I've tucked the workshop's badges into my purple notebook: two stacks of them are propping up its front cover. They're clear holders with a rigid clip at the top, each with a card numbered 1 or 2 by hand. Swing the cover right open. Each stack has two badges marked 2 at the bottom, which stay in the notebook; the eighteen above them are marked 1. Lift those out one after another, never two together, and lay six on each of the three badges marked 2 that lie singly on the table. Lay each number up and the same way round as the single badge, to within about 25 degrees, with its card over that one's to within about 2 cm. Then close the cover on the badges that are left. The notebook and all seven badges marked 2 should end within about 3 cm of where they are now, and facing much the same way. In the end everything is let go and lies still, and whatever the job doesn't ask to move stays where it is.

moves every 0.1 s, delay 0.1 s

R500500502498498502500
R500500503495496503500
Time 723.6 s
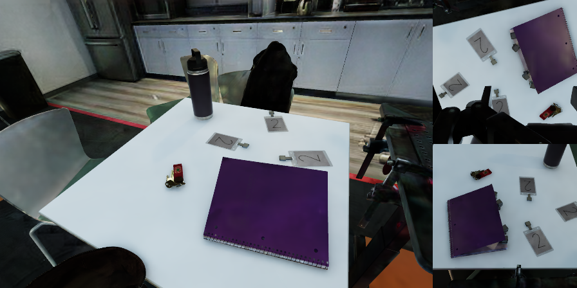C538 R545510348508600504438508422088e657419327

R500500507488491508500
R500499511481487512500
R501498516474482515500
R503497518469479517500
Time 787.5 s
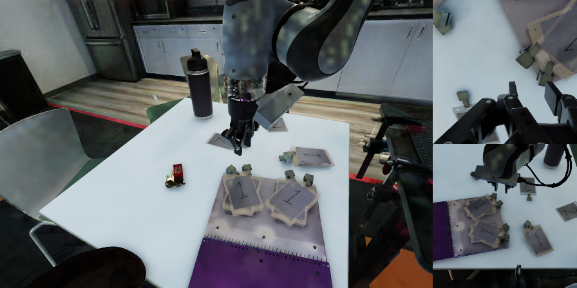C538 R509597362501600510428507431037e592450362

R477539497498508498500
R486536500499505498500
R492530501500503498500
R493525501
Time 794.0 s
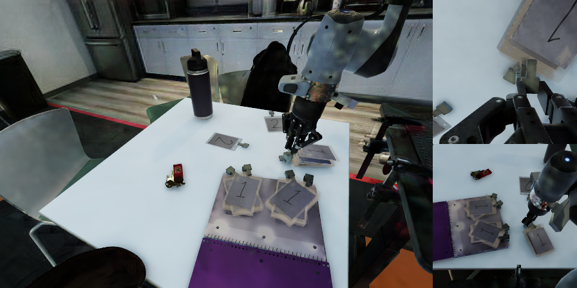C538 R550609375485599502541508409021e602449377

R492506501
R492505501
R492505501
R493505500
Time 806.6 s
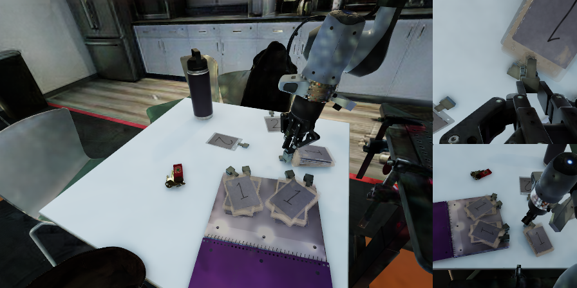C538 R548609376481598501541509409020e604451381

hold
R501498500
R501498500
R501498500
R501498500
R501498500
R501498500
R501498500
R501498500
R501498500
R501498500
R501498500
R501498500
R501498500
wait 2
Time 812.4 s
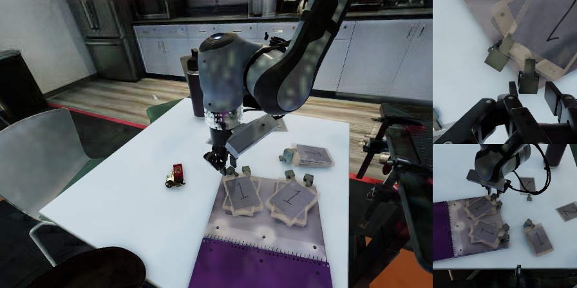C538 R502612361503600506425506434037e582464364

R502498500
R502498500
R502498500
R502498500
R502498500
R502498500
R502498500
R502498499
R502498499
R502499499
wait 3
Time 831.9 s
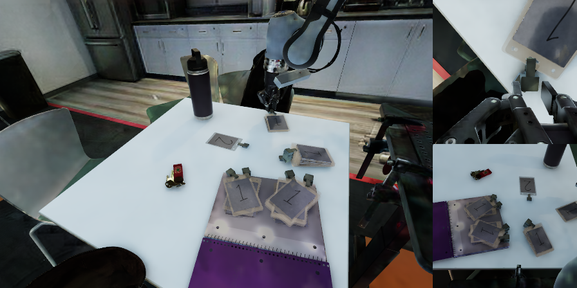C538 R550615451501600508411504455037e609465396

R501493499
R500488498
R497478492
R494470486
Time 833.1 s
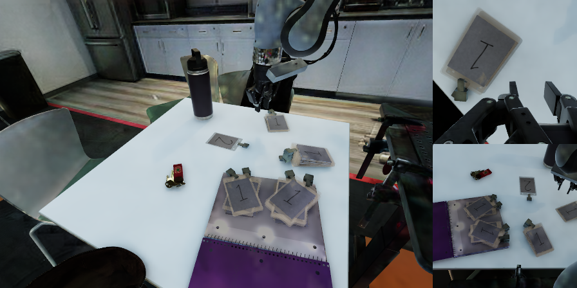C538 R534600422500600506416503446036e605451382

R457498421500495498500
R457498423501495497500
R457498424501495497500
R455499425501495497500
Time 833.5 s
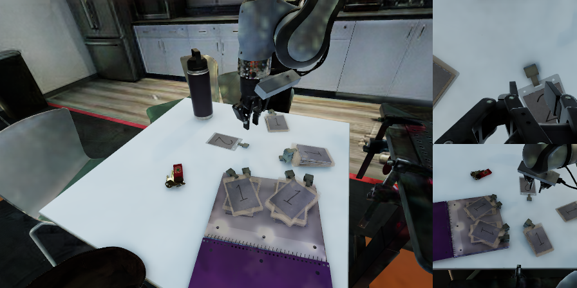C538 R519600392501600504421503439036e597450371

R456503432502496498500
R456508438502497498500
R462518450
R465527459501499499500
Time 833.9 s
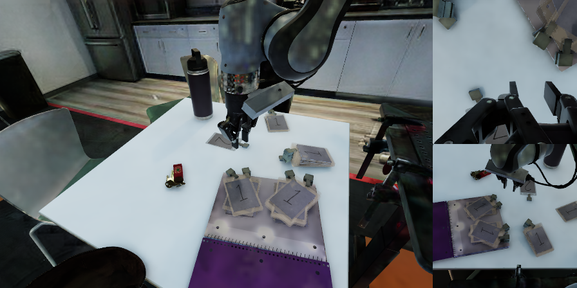C538 R510599371501600504424504435036e591451364

R472533474
R478535486
R483533497
R487530503
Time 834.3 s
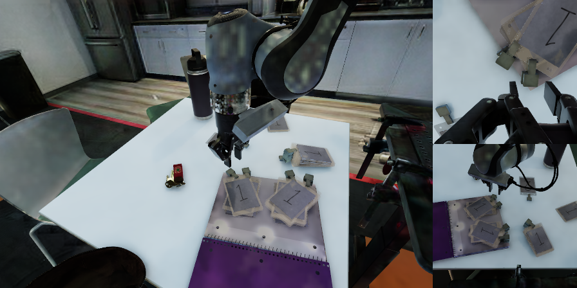C538 R505605360502600503425504434036e586456360

R488525505
R488522504
R488518503
R488516502
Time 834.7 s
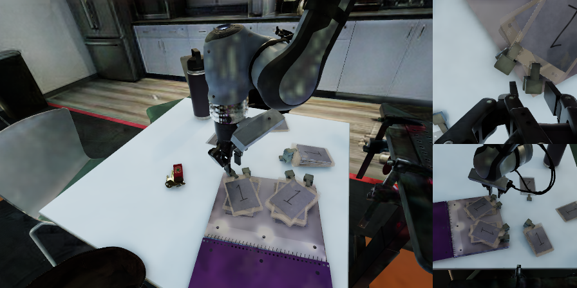C538 R505610361504600504425505434036e583460360

R488513501
R488511501
R489510501
R489509502
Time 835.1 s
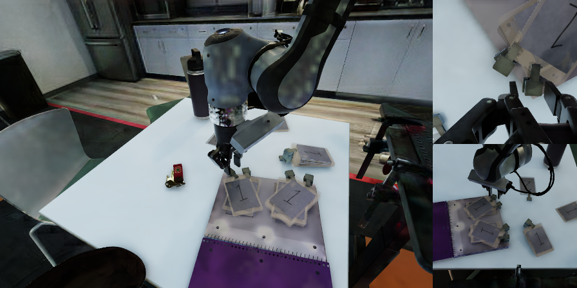C538 R505611361504600504425505434036e582461360

R491509501
R494507501
R496504501
R498501501
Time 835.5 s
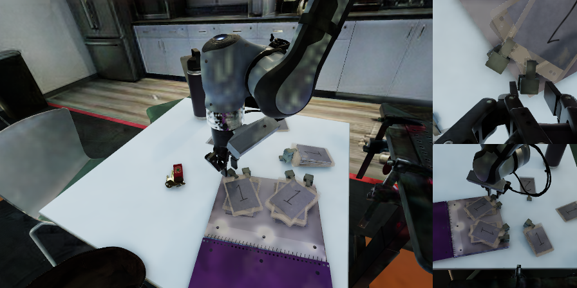C538 R502614361502600505424505435036e581464360

hold
R501498500
R502498500
R502498499
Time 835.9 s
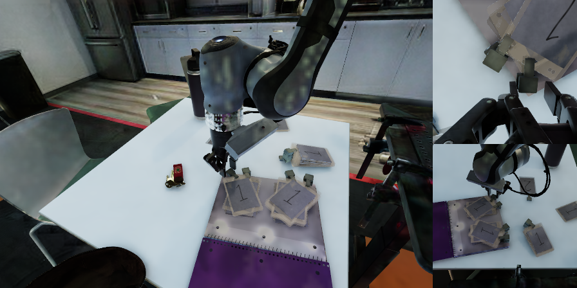C538 R502614361502600505424505435036e581464360

R502498499
R502498499
R502498500
R502498500
R502498500
R502498500
R502498500
R502498500
R502498500
R502498500
R502498500
R502499500
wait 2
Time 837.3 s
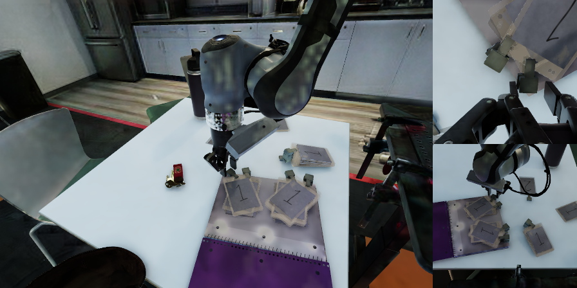C538 R502614361502600505424505435036e581464360

hold
hold
hold
R500500500500501500464
R500500500500502500464
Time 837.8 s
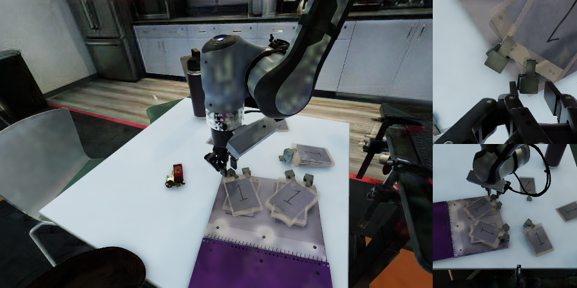C538 R502614361502600505424505435034e581464360

R500500500500501500468
R500500500500500500478
R499500500500500500480
R499500500500500500480
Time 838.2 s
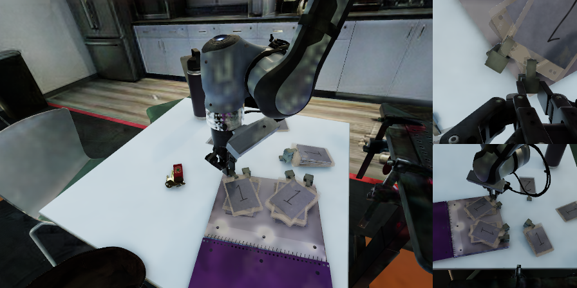C538 R502613361502600505424505435020e581464360

R499497500500500500480
R499493500
R500486501
R501480501
R507472507
R513466513500501499490
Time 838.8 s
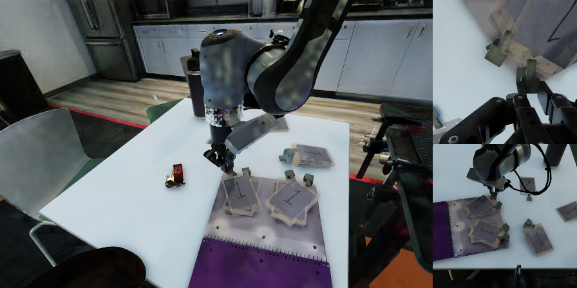C538 R501609362501600506424505435021e583461360

R522463526499502499490
R529462536499503499490
R538470551499504499490
R545479561499504499490
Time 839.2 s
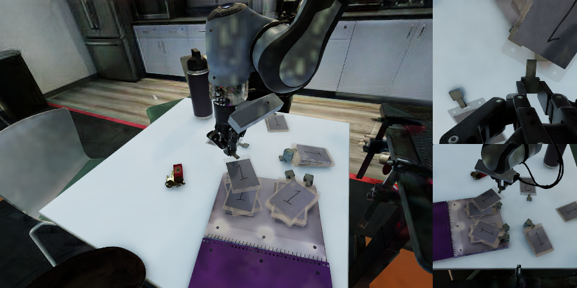C538 R505601371500600507421505439021e588454363

R550488568499504499490
R550494572499504500490
R549498574499504501490
R546499574500504502490
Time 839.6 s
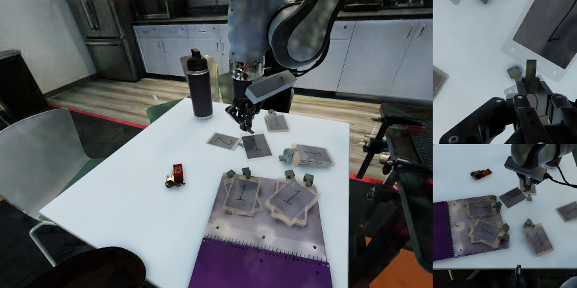C538 R521597398503600509416507446021e598449371

R545499574500504502490
R543499574500504502490
R542499574500504502490
R540500575500503502490
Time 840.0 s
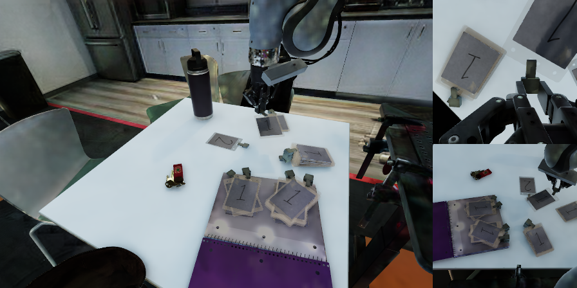C538 R536597423503599510412507452021e605448379

R534506569500502502490
R528513564500501503490
R518527551
R511539542499499502490
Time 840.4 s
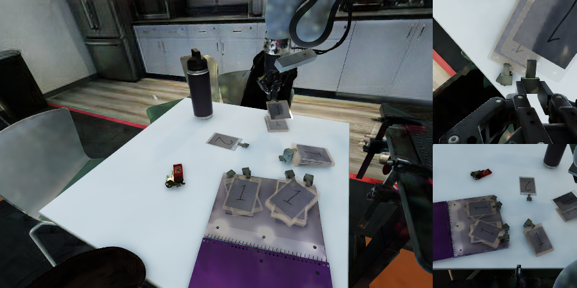C538 R549597443503599512410508457021e610450386

R501545528499498502490
R495545520499498502490
R490539512499497502490
R489533510499497502490
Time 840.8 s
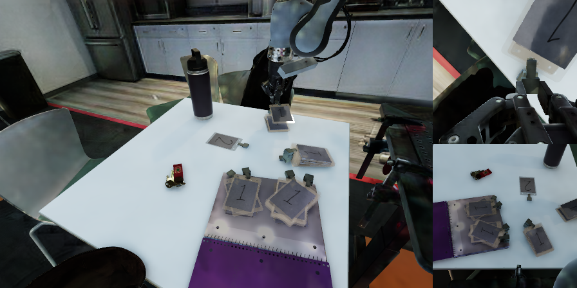C538 R553607449503599510409507458021e610457391

R489524509500497502490
R490519508500497501490
R491514507500497501490
R492511507501496501490
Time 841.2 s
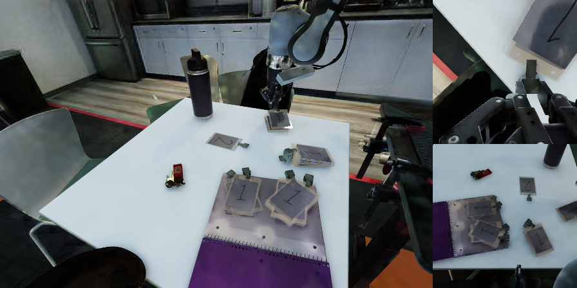C538 R552611449502599510409506458021e609461393

R492509506501496501490
R493508506501496501490
R493508505500497501490
R493508505500497501490
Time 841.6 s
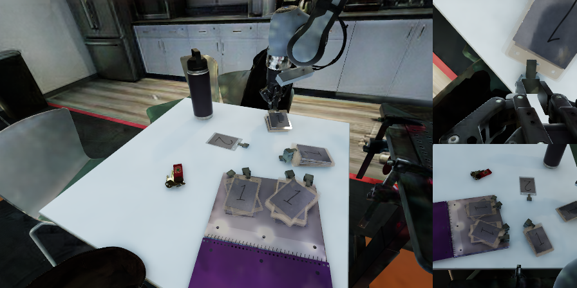C538 R551612450502599510410506457021e608462394

R494508505
R495506503
R497504502
R498501501
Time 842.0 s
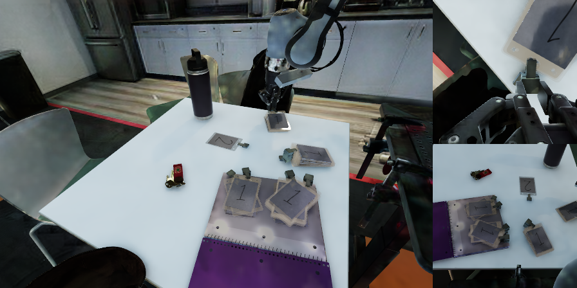C538 R550614451501599510411505455021e608463394

hold
R500498500
R501498499
R502498499
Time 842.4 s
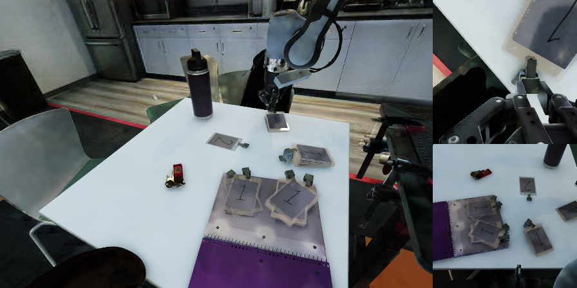C538 R549614451500599510411505455021e607464395

R502498499
R502498498
R502498498
R501498498
R501498498
R501498498
R501498498
R502498498
R502498498
R502498499
R501498499
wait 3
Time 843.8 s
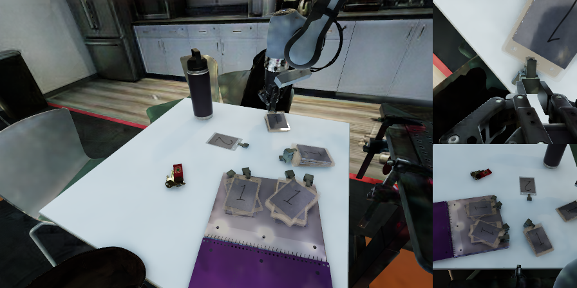C538 R550613451500599510411505455021e608463394

hold
hold
R500500500500500500516
R500500500500500500516
R500499500500500500516
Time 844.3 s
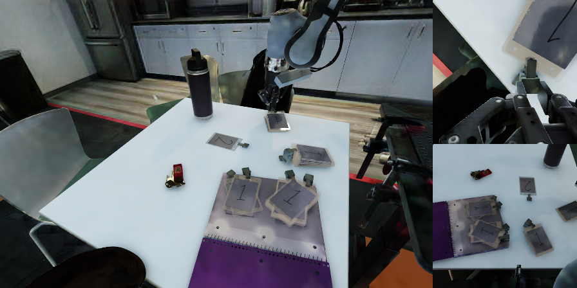C538 R550613451501599510411505455028e608463394

R500498500500500500507
R500492500
R500487500
R497478493
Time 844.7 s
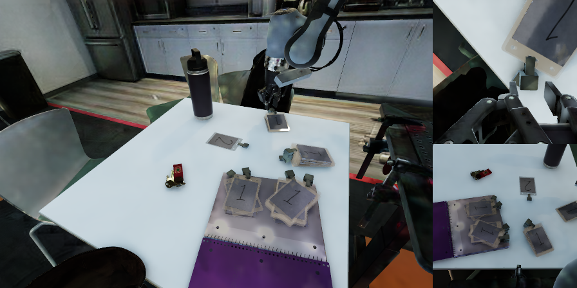C538 R550613451500599511411505456036e608462394

R495470485499501499500
R488467468499503499500
R483466454498505499500
R475474434498508499500
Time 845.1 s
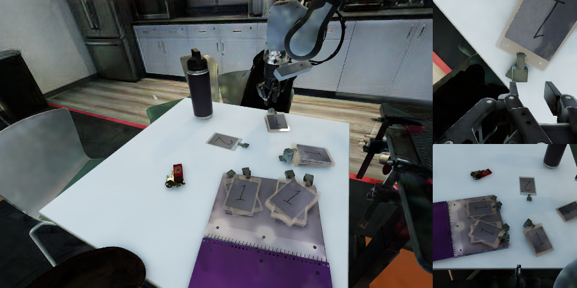C538 R547605448500599511410505456036e608457390

R471482421498510499500
R467490412498511499500
R467495409498512499500
R467497411498512499500
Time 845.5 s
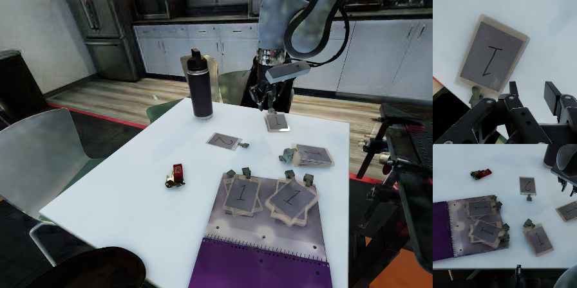C538 R536600420501600508407504464036e603450378

R467497413499513500500
R466498416499513500500
R466498416500512500500
R466502420500511500500
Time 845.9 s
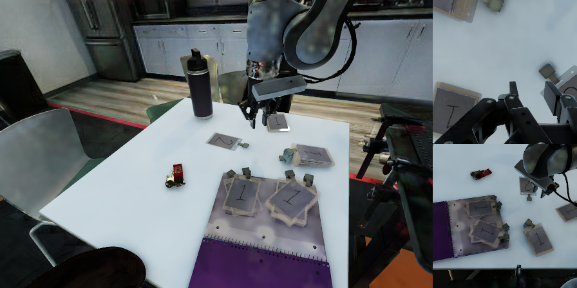C538 R526600391501600505403503474036e596447366

R467506424500510499500
R472513437500509499500
R475521449500507499500
R479527467500505499500
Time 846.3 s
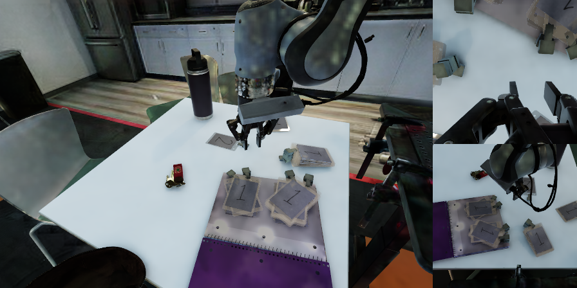C538 R519601367502600505402503481036e591448356

R482532481500504499500
R486532493501503500500
R488530500
R488526503
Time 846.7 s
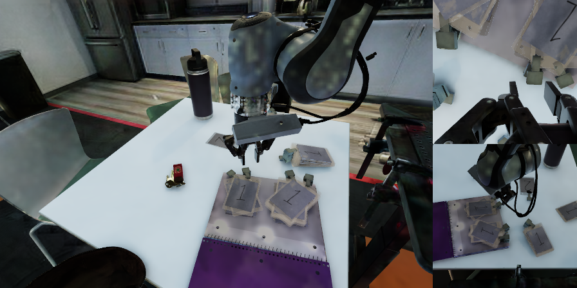C538 R517607362503600504402504483036e587451353

R488522502
R488518502
R488516501
R489513501
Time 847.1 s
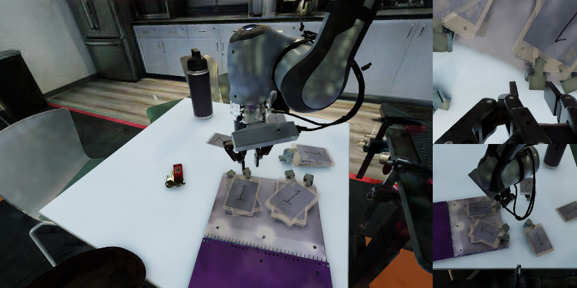C538 R517611362504600505402505483036e584454353

R489511501
R489510500
R489509500
R490509500
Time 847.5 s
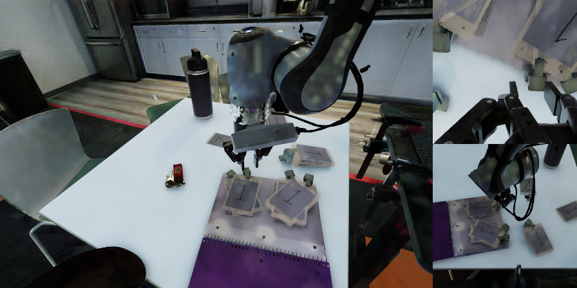C538 R517611362504600505401504484036e584455353

R492509500
R494507501
R497504501
R498501501
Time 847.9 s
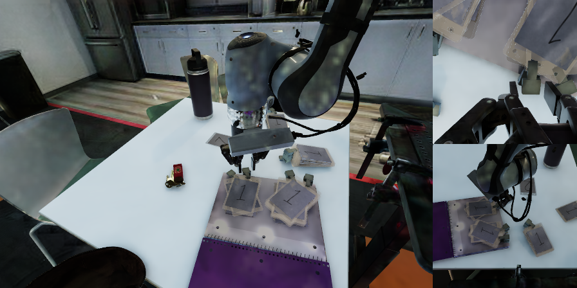C538 R514614362502600505401503484036e582457353

hold
R501498501
R501498500
R502498500
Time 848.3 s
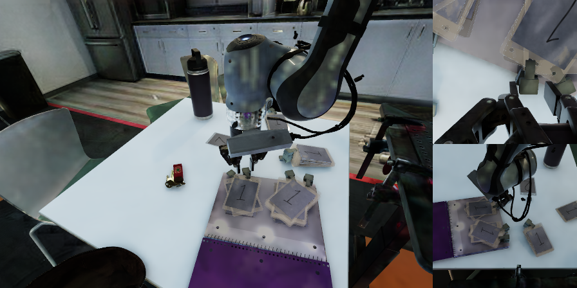C538 R514614362502600505401503484036e582458353

R502498500
R502498500
R502498500
R502498500
R502498500
R502498500
R502498500
R502498500
R502498500
R502498500
R502498500
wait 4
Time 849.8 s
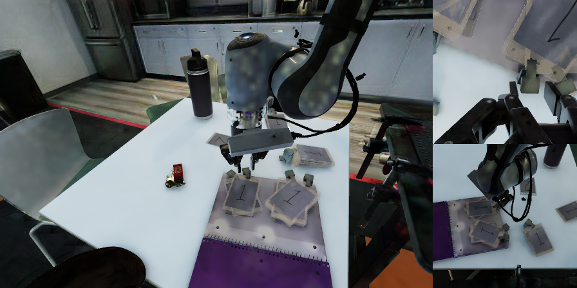C538 R514614362502600505401503484036e583457353

hold
R499501500499501500464
R499501500499502500464
R499501500499501500468
R499501498499500500478
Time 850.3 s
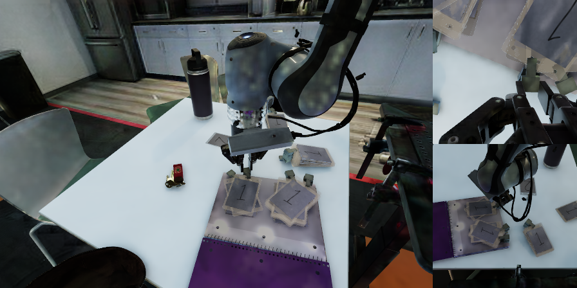C538 R515614363502600505401503485021e583457353

R499501497499500500480
R499501497499499500480
R499497498500500500480
R499494499
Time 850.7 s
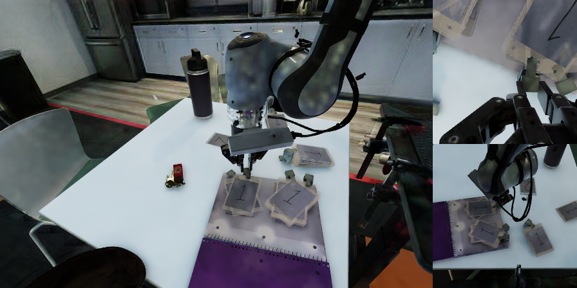C538 R514614362502600505401503485020e583457354

R500486501
R501479501
R506470509500499499490
R511464517500498498490
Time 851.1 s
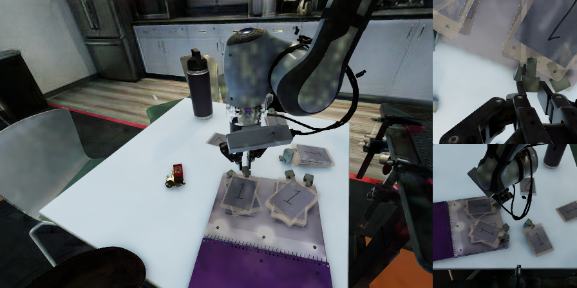C538 R513610363501600505401502485020e585455354

R519462532501495498490
R526462544501493498490
R534471559501491498490
R540480569501490498490
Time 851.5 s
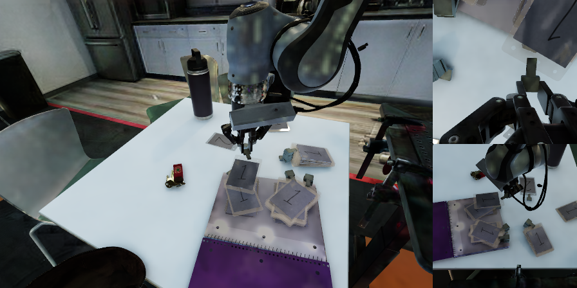C538 R517600375501600507402503481020e591449358

R543489576502489498490
R543494580502489498490
R541497582503488499490
R538498583503487499490
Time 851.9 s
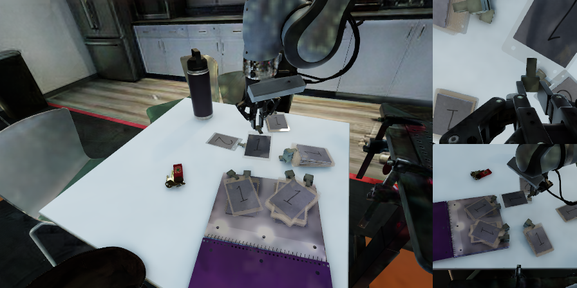C538 R530598400503600508404505473020e599446367

R537499583503487500490
R534499585504487500490
R531503584504488501490
R528509582503488501490
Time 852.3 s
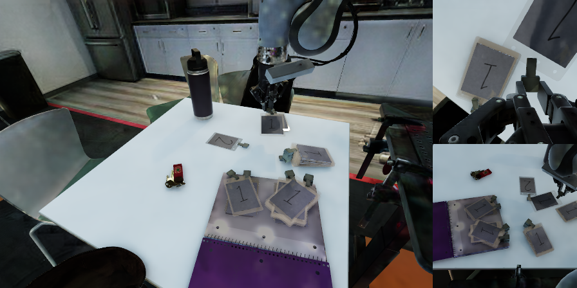C538 R542596426503599511407506465020e605446377

R522522572502490501490
R517533563502491500490
R508540547502493501490
R501542536501494501490
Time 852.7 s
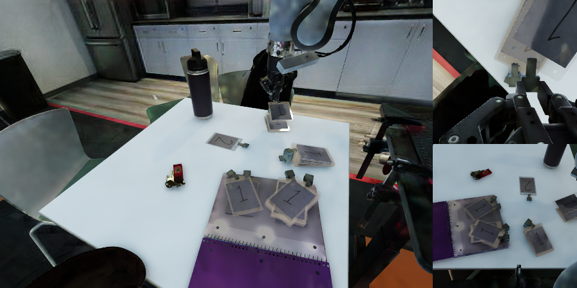C538 R551600445502599512409507459020e609451385

R496538523501495501490
R494532516502496500490
R493523512502496500490
R493517510502497500490
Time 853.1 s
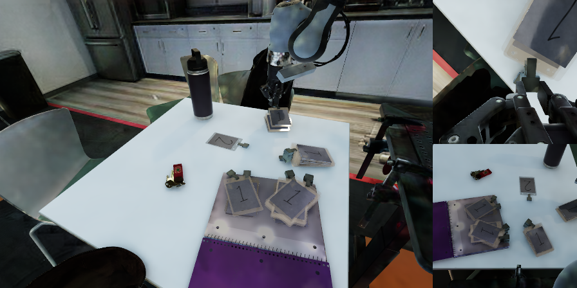C538 R551608448501599511409506458020e608458390

R494511510502497500490
R495508509503497500490
R496507508503497500490
R496506508502497500490
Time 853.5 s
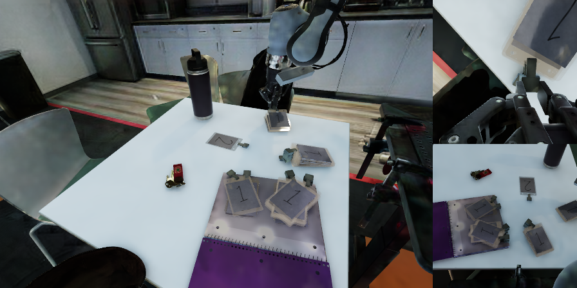C538 R551610449501599512409506458020e607460391

R497506507502497500490
R497506507502497500490
R497506506502497500490
R498505504
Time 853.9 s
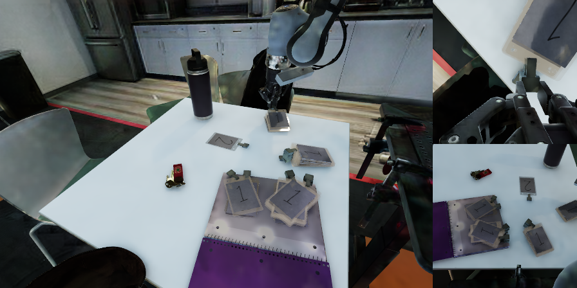C538 R550611450501599512410506457020e606460392

R498503503
R499501501
hold
hold
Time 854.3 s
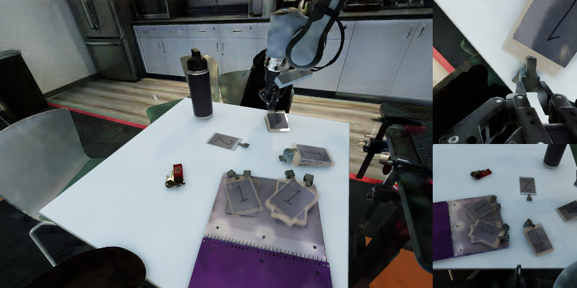C538 R550612451501599513411507455020e605462392

hold
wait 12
R501498499500500500516
R501498499500500500516
R501497499500500500516
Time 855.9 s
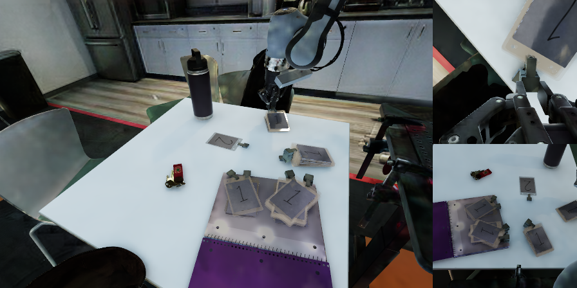C538 R550612451501599514411507455024e605462392

R501496499500500500507
R501491499
R500487499
R497478492
